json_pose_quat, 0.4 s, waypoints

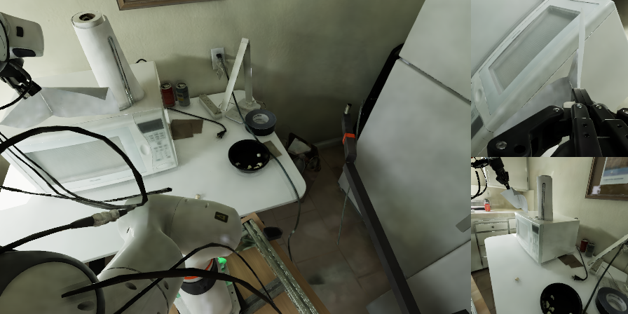R 433 199 513, 49 10 -87, 73 51 46, 3. Camera -275 27 862, 58 -34 -74, -51 -86 0
{"arm": {"position": [0.433, 0.199, 0.513], "rotation": [0.195, 0.467, 0.846, 0.167], "gripper": 0.003}}

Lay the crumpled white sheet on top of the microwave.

{"arm": {"position": [0.469, 0.256, 0.519], "rotation": [0.167, 0.465, 0.854, 0.164], "gripper": 0.000}}
